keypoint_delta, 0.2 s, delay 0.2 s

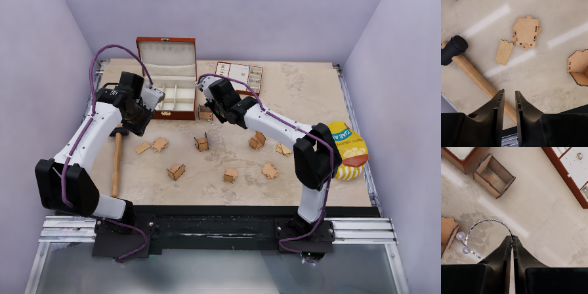R 18 821 582, -26 70 67, 75 -29 59, 2. L -257 800 481, 7 93 35, 86 13 -50, 14. Camera 960, 2 88 47, 100 -2 0

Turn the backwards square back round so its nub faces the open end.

R420490574482491499466487498 L507497437499505479501513462
